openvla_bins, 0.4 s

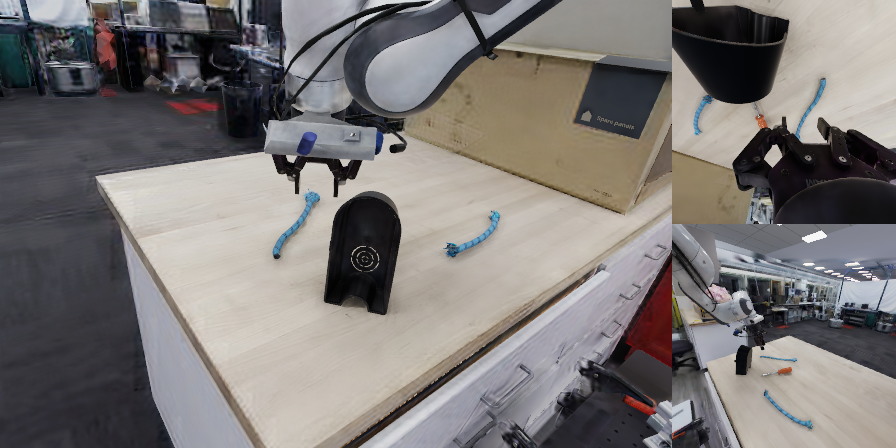R -32 -58 663, -5 65 76, -100 -8 0, 59. Camera 390, 9 -88 -47

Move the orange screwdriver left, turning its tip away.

150 122 160 110 119 124 167
